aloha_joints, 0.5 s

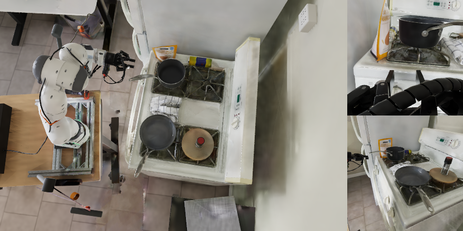R joints 23 24 50 -138 -101 87 146, 379 382 62, 96 -18 -20, -17 -98 8, 39. Camera 587 -358 1457, 1 27 -96, 100 -6 0
[0.400, 0.421, 0.871, -2.414, -1.768, 1.522, 2.549, 0.44]

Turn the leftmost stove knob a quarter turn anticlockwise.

[0.541, 0.779, 0.704, -2.249, -1.919, 1.396, 2.680, 0.45]
